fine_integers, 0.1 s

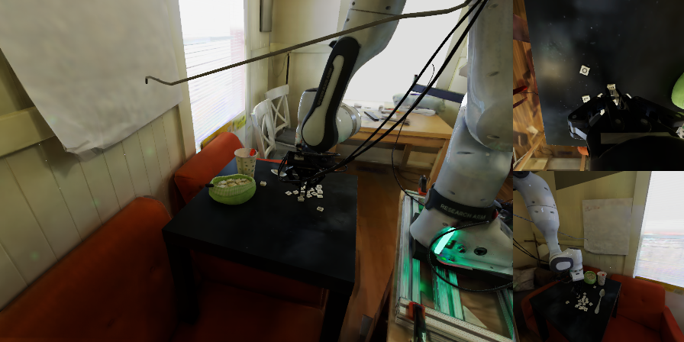R 394 -76 34, 3 -1 -100, 95 30 2, 17. Camera 181 659 518, 42 -78 -47, -88 -48 0
39437,-7591,3426,18417,25149,149,1727

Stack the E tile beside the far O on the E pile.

39705,-7177,2839,18744,25158,-15,0
